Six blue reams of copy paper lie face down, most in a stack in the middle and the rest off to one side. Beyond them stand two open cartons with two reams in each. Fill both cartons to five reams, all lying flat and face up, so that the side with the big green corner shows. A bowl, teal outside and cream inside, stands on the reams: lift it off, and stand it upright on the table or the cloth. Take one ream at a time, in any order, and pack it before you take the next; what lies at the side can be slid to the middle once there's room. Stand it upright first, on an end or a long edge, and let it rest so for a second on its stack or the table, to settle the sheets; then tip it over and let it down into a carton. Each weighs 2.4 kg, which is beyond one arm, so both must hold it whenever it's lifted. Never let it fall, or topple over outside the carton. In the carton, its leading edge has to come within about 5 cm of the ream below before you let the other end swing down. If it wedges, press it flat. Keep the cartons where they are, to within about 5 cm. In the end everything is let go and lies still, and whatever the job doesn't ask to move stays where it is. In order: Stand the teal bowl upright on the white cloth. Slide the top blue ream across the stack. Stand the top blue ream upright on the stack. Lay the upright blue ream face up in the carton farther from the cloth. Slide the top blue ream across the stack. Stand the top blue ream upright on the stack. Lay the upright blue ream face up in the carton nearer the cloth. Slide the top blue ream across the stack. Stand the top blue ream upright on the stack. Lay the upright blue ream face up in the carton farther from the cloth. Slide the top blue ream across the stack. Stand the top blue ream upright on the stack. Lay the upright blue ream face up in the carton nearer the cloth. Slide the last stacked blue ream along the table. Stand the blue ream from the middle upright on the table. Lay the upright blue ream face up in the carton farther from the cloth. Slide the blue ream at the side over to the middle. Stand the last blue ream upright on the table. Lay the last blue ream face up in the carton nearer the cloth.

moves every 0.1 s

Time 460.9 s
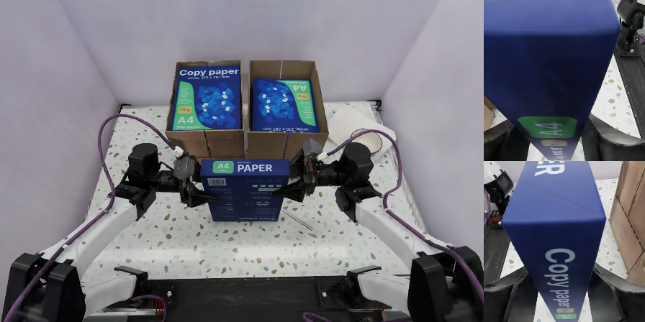C557 R517650332400501502502505600049 L483658333599513503503498400049

R498478499509499502490 L501487493497504496490
R498480499509499502490 L502489493498504497490
R499482500510499501490 L502491495499504497490
R499485501510499501490 L503496496500503498490
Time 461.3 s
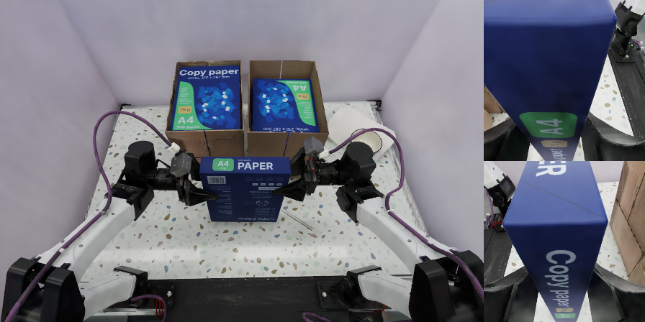C557 R517647331400500501501505600049 L482654332599510502502498400049

R499490502508499501490 L503502496499503499490
R499494501507499500490 L503507495498502500490
R499496500506499500490 L503508495498502501490
R500496500506499500490 L502508496
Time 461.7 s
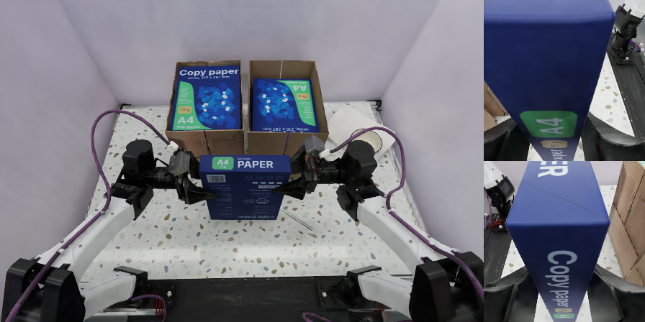C557 R517646332400499501501502600048 L482653333600509502502499400049

R500497500505499500490 L501509496498502501490
R500497500504499500490 L501509496497502501490
R500497500503499500490 L501509496497501501490
R500497500 L501509496496501501490
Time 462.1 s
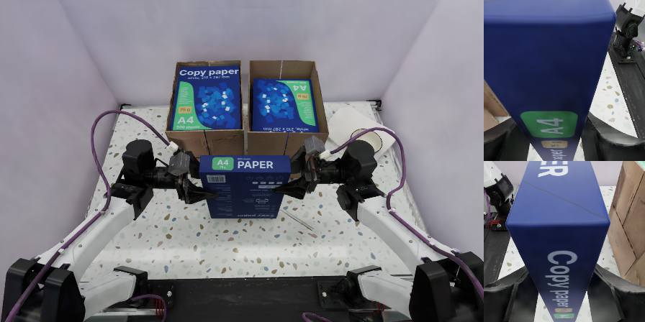C557 R517646332400499501501500600048 L482653333600509502502501400048

R500497500 L501509495496501501490
R500498500 L501509496496501501490
R500498499 L501508496496501501490
R500498499 L501508496496501501490
R500498499 L501508496496501501490
R500498500 L501508496496501501490
R499507499499499500490 L501513496497501501490
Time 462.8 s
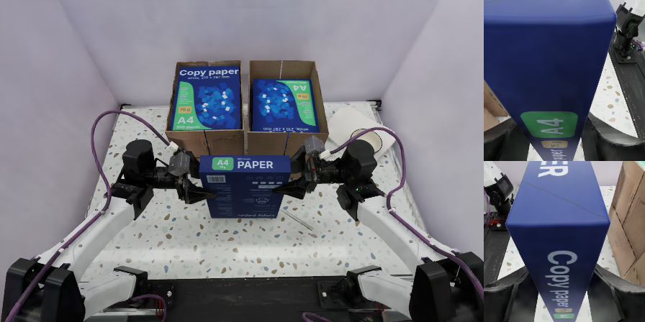C557 R517646332400500501501500600048 L482653333600509502502501400049

R499517499497499500490 L501518497499501501490
R499522499497499500490 L501523497
R499527499496500500490 L501527497
R500534497492501499490 L500532495495501502490
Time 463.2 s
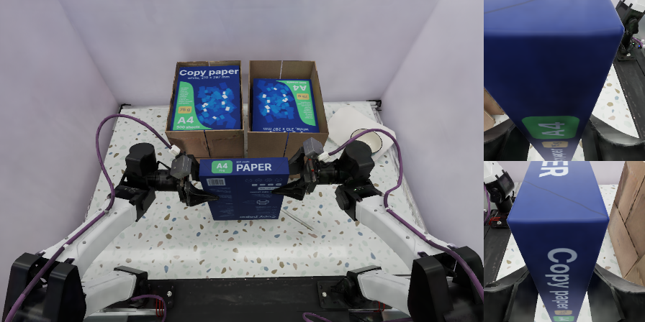C557 R517649332400500500500501600048 L482657332600510501501499400048

R500539495489501498490 L500535493492500503490
R500540494485501498490 L499535490489500504490
R500541493483501497490 L498536488486499505490
R500542491481501497490 L497537487484499506490
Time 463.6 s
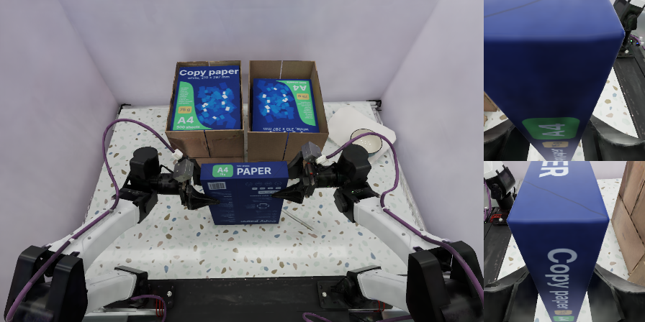C557 R517653331400501499499503600048 L483661332599510500500497400048

R500546490478501496490 L497541484481499507490
R500545490478501496539 L497541484481499507539
R500544490478501496539 L497540484481499507539
R500543490477501496537 L496539485481499507537
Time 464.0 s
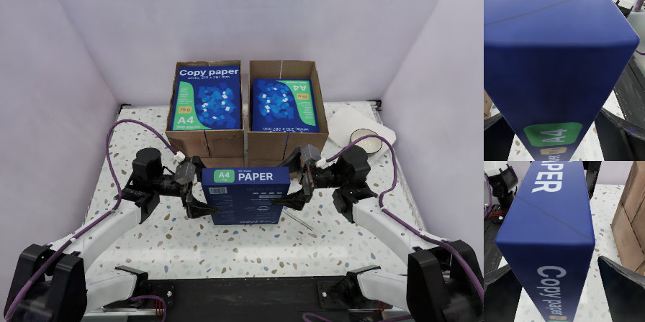C557 R515652330400499495495496600084 L485660328599508493493496400084

R504545494472505495500 L492538495482493509500
R506541498471506495500 L490533503485490509500
R505535499472507495500 L490528507487489509500
R505525502477507496500 L491517511492489507500
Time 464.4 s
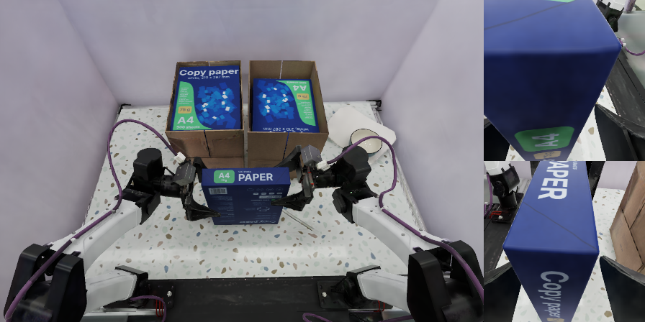C557 R515650329400499494494492600086 L485660326599507490490496401086

R505517504481507497500 L492507516496488506500
R505513506482507498500 L492497519501488504500
R505514507482507498500 L492492521503488503500
R505525507478507497500 L492503519499488504500
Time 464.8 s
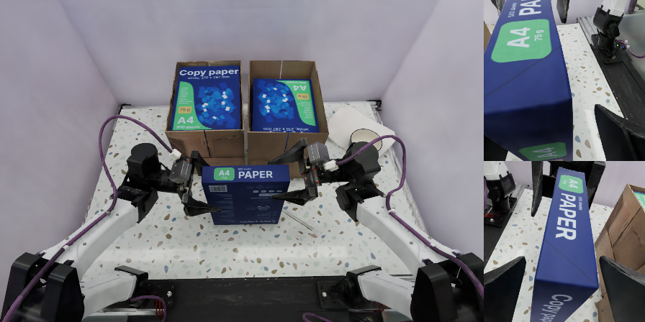C557 R515640329400496493494477597086 L485652327599505489489507401086

R505535507473507496500 L492515517494488506500
R505544508469507496500 L492525517490487507500
R505549509467507495500 L492528517488486507500
R505549509466508495500 L492529517488486507500
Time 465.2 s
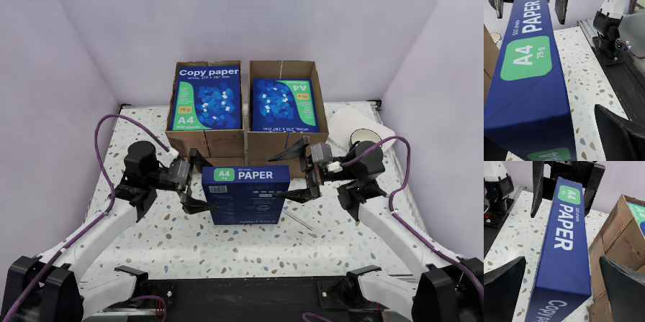C557 R515637329400496492494472596086 L485649327599504488488511401086

R505550509466508495500 L492529517488486508500
R505549509466508495500 L492529516488486508500
R504545506469507496500 L494529514488488507500
R504538503474505496500 L496526510489490506500
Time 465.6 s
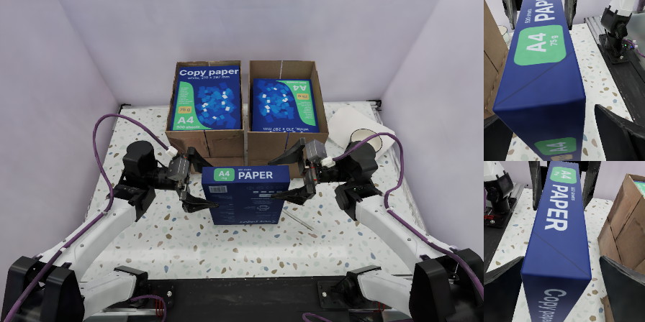C557 R515645331400497497497488599086 L484652330600506494494508400086

R503524499481503497500 L497522507490492505500
R502512498489501498500 L498515504493494504500
R501507497493500499500 L499507503496496503500
R501504496496499499500 L499502501
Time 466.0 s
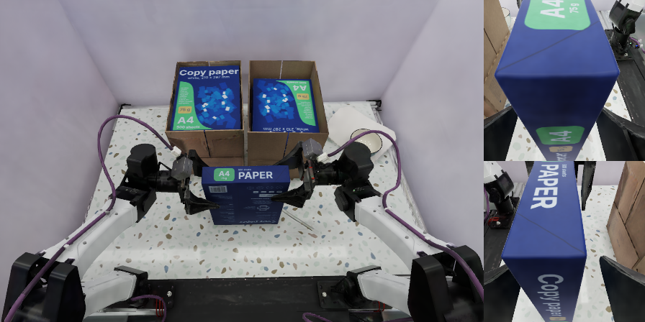C557 R516649331400500500500500600086 L483657331600510500500499400086

R500502496
R500500497 L500497499
R500498498 L501495499502501499500
R500496498503499501500 L501495500503502499500
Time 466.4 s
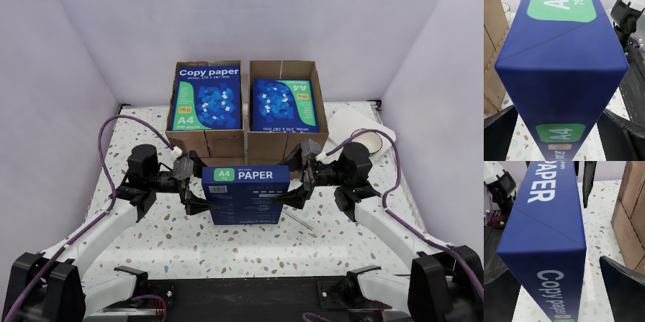C557 R516650331400501500500504600086 L483658331599511501501498400086

R500496499503499501500 L501495500503502499500
R500496499503499501500 L501495500503501499500
R500496499503500501500 L501495499
R500497499 L501495499
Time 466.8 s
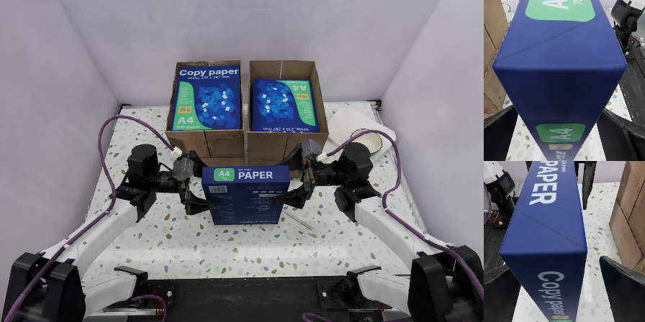C557 R516649331400500500500502600086 L483658332599511501501499400086

R500498499 L501495499
L501495499
L501495499
L501496500
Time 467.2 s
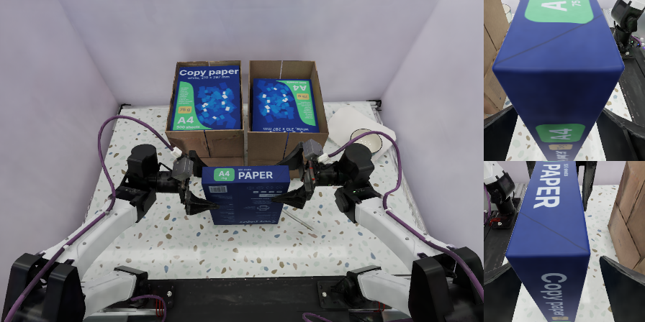C557 R516649331400499500500501600086 L483657331599510501501500400086

R500502500 L500496500
R500502500 L500497500
hold
hold
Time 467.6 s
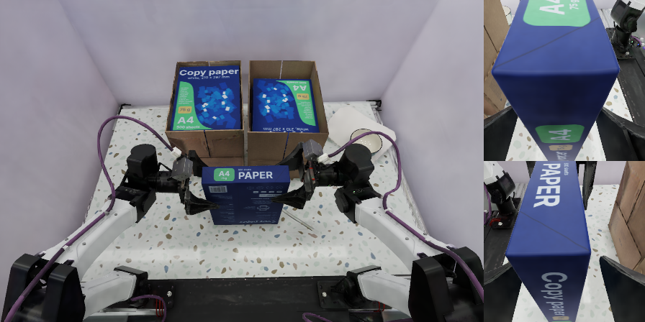C557 R516649331400499500500501600086 L483657331599510500500500400086

hold
hold
hold
hold
